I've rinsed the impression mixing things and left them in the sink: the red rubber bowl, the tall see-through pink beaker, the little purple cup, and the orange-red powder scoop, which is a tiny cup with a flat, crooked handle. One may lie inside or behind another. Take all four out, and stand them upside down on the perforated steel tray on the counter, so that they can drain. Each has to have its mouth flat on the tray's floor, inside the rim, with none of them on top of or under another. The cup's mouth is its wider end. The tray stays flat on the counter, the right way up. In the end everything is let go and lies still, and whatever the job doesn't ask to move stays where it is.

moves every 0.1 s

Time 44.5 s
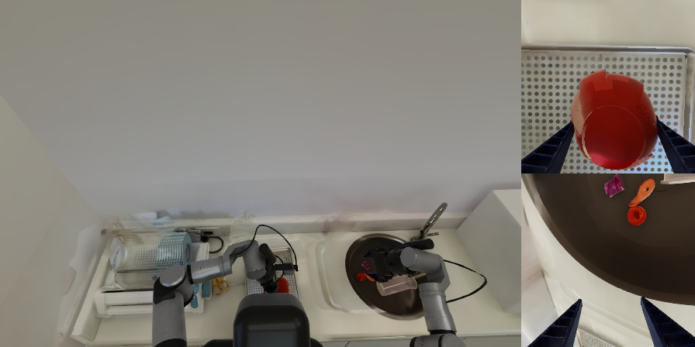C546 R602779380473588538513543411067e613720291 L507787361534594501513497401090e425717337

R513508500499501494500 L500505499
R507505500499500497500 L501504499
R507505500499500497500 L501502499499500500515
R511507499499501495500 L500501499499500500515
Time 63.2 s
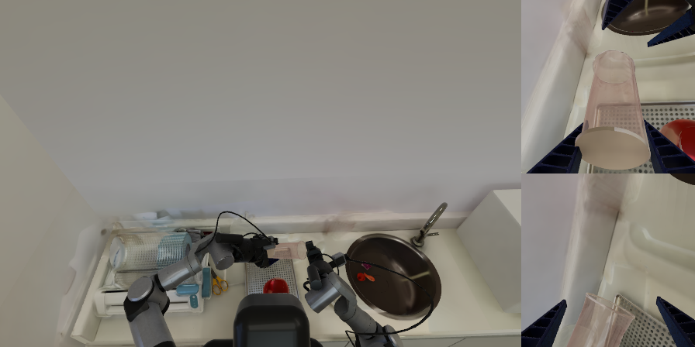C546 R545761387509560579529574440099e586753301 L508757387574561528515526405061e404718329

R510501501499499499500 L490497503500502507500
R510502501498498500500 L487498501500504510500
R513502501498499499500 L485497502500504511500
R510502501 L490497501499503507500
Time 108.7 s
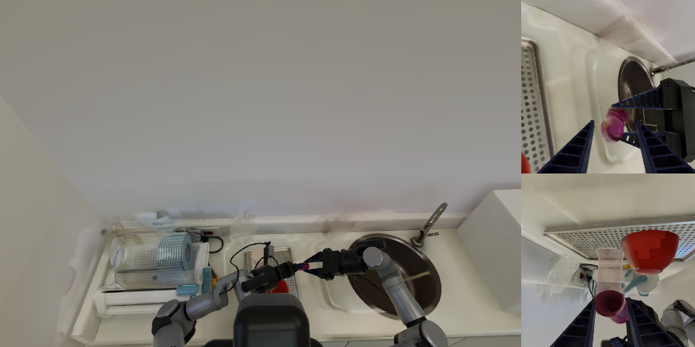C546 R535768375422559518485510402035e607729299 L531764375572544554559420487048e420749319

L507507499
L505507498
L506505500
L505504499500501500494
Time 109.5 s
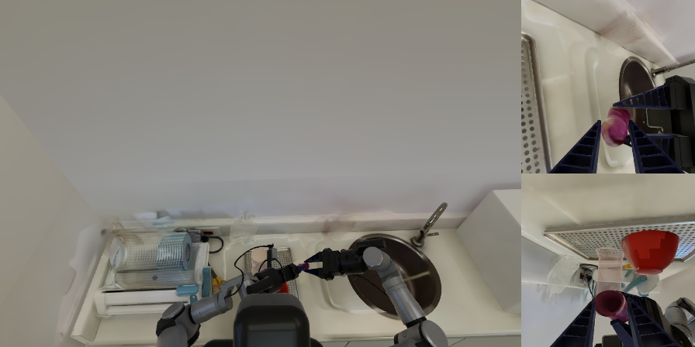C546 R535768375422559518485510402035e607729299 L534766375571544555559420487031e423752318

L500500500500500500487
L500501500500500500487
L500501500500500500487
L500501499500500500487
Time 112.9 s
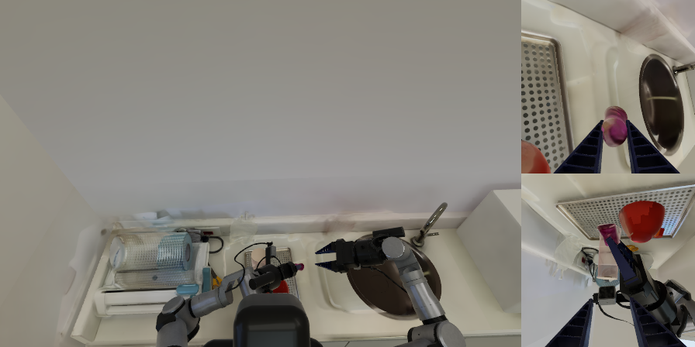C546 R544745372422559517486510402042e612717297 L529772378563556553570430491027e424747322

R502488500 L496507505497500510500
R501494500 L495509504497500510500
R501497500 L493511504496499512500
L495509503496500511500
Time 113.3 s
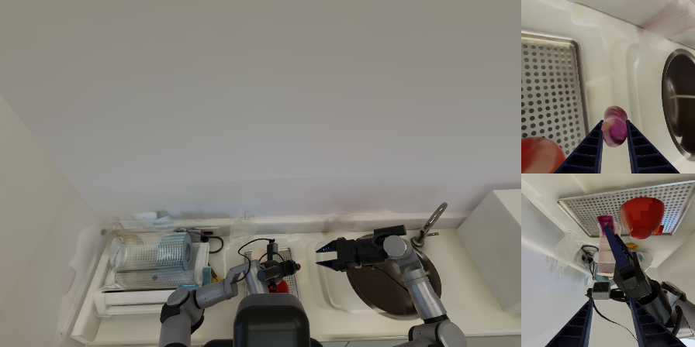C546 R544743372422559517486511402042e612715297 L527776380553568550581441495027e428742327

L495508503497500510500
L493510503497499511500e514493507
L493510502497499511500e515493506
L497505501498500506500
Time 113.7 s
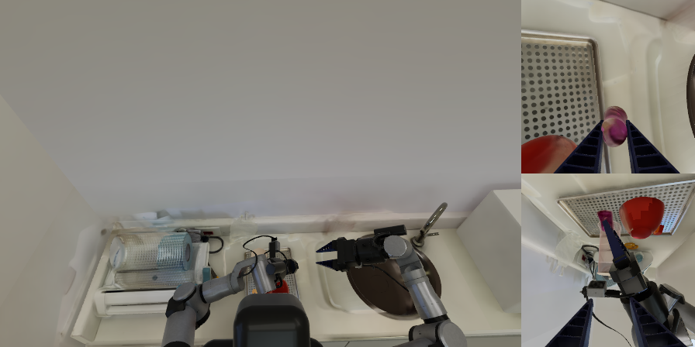C546 R544743372422559518486510402042e612715297 L524779381542577548588453498027e433738330

L497504501498500505500
L495507500497500507500
L495506501498500507500
L495506501498499507500
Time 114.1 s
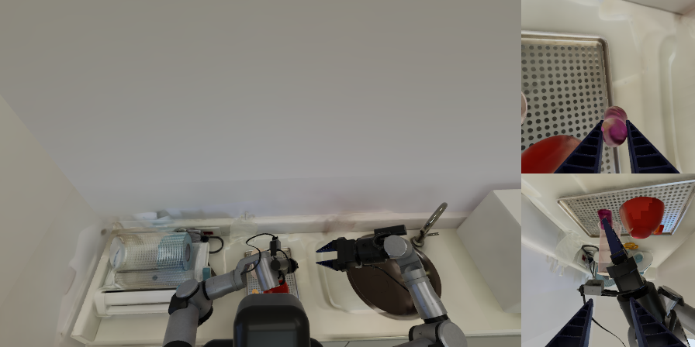C546 R544742372422560518486510402042e612715297 L521782382535582546592461499027e436736332

L496505500498500506500
L497504500498500505500
L497505500498500505500
L498504500499500505500
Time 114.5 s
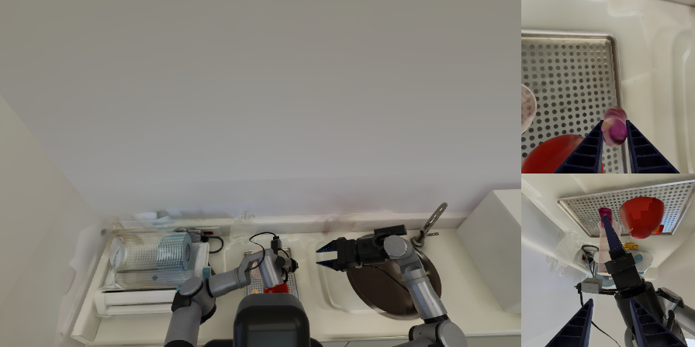C546 R544742372422560518486510402042e612715297 L520784382528585544595468500027e439734333

L497504500499500504500e504489505
L497503500499500504500e503489505
L496503502499499504500
L497503500499499504500
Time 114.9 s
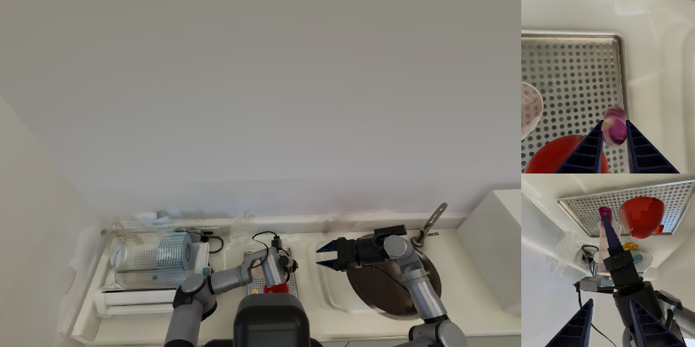C546 R544742372422560518486510402042e612715297 L519785382524587543596473502027e441731334

L498503499499500504500
L498503500499500503500
L497503500499500503500
L497503499498500504500e504491504
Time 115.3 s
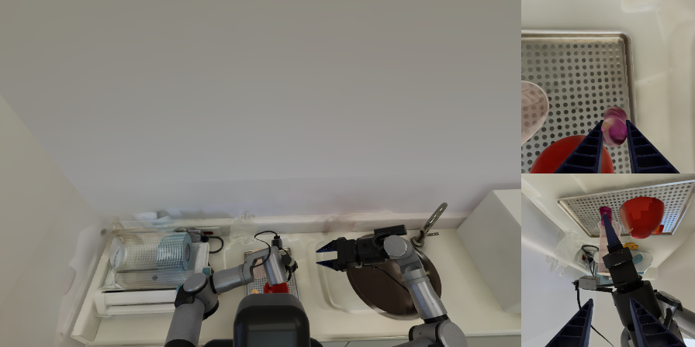C546 R544742372422560518486510402042e612715297 L517786382520589541597478502027e442730335

L498503499498500504500e505489504
L497502502500500504500
L497503501499500503500
L499502499
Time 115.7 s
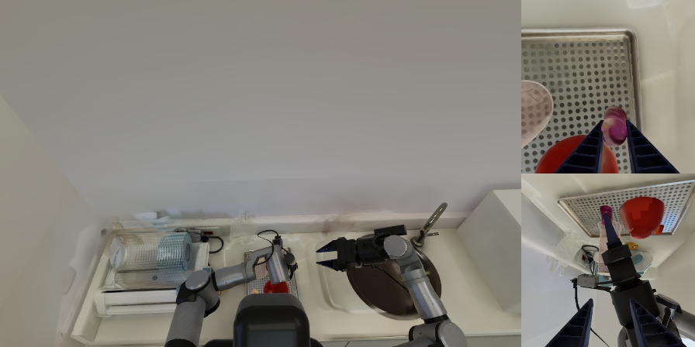C546 R544742372422560518486510402042e612715297 L516787382516590540598482502027e444727336

hold
hold
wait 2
L500505502503500503500
L499510506505500504500
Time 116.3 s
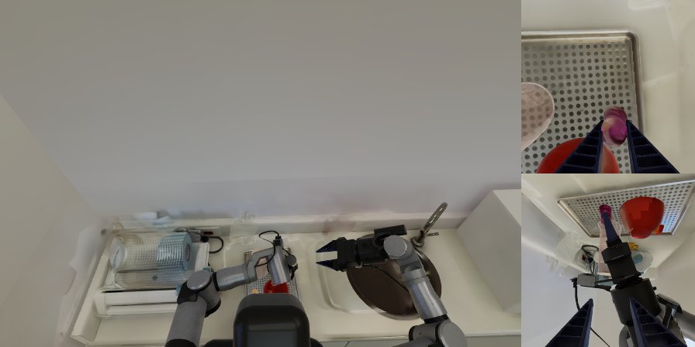C546 R544742372422560518486510402042e612715297 L516789383513589543599484502027e445727335

L500509503505500504500
L499507501506500503500
L500506499503500502500
L500505498e500496502
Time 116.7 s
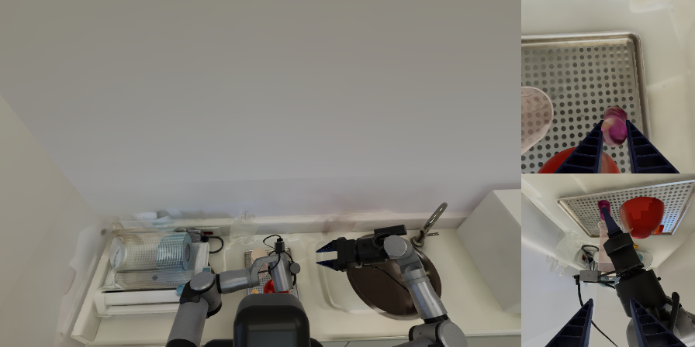C546 R544742372422560518486510402042e612715297 L516791383510587548599488501027e446728335

L500502500500500500523e499495502
L499499502501500500523
L499500501500500500513
hold
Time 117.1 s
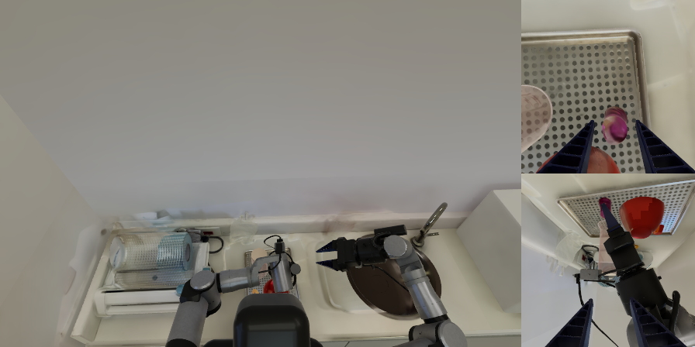C546 R544742372422560518486510402042e612715297 L516792383510587548599488501048e446727335

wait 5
L500494500
L500488500
L501484501
L501488500
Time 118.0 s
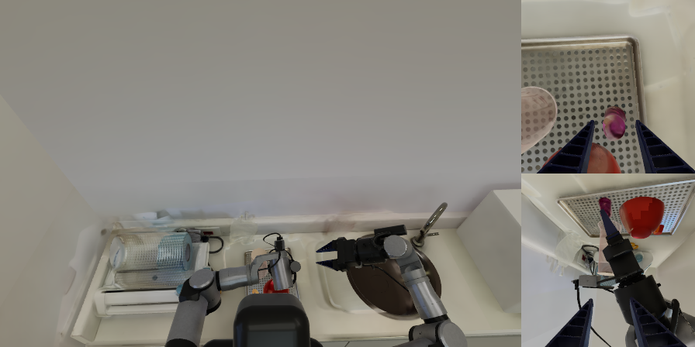C546 R544742372422560518486510402042e612715297 L516787384510587548599488501048e446725336

L501488500
L500487500
L501484500
L501485500e499486504
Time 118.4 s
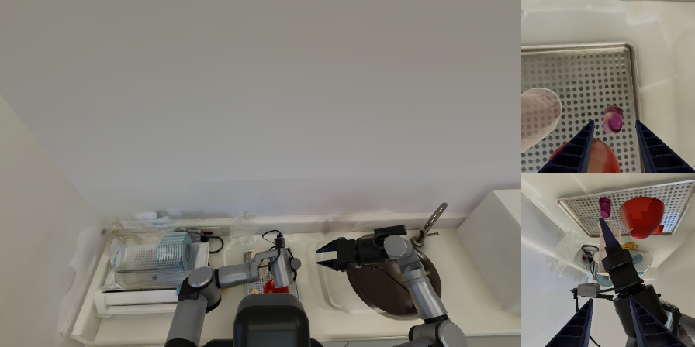C546 R544742372422560518486510402042e612715297 L516782384510588547599488502048e446722337

L501484500e499485504
L500485501
L500486499
L501485500
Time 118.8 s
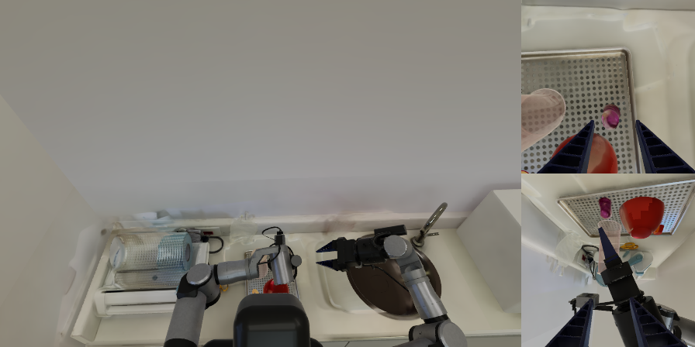C546 R544742372422560518486510402042e612715297 L516776384510587547599488501048e446718338

L501485500
L500489500
L500495500e499491502
Le499493501
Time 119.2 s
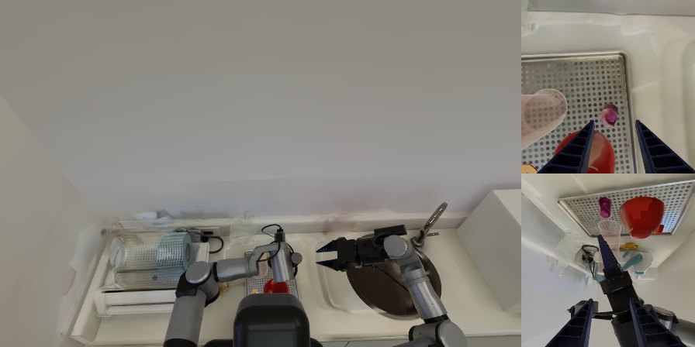C546 R544742372422560518486510402042e612715297 L516773384510587547599488502048e446715339

hold
hold
hold
hold
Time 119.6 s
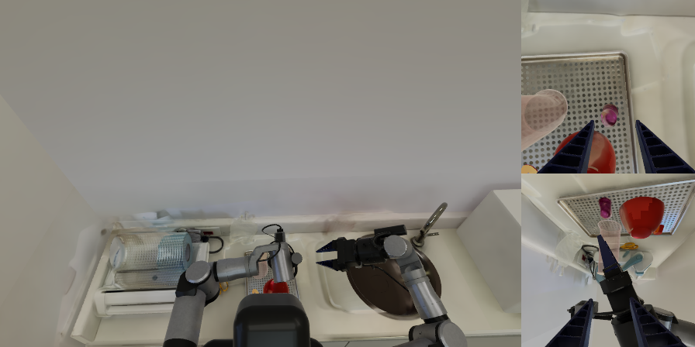C546 R544742372422560518486510402042e612715297 L516773384510587547599488501048e446714339

hold
hold
hold
hold
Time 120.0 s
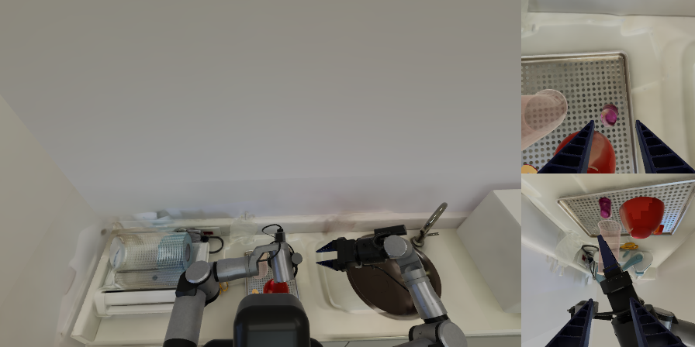C546 R544742372422560518486510402042e612715297 L516773384510587548599488501048e446714339

hold
hold
hold
hold
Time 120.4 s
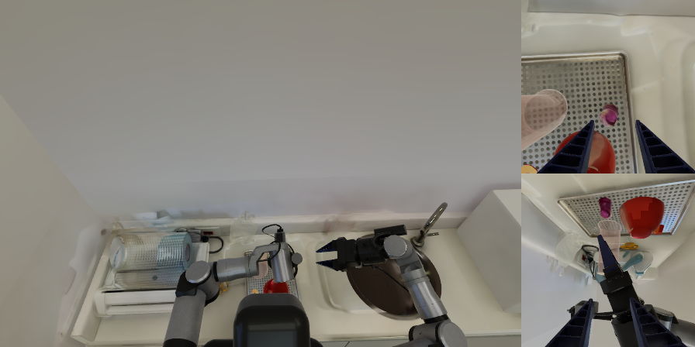C546 R544742372422560518486510402042e612715297 L516773384510587548599488501048e446714339

done
